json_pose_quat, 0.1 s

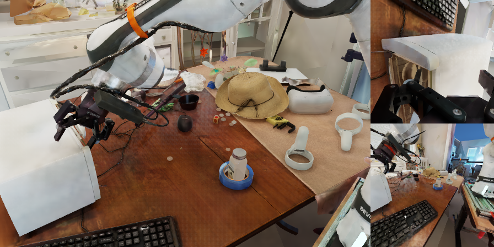R 656 380 207, 14 65 -75, 16 73 67, 88. Camera 4 642 694, 57 -61 -55, -73 -68 0
{"arm": {"position": [0.656, 0.380, 0.207], "rotation": [0.038, 0.102, 0.929, 0.355], "gripper": 0.088}}

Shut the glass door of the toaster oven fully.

{"arm": {"position": [0.653, 0.366, 0.209], "rotation": [0.038, 0.101, 0.928, 0.357]}}
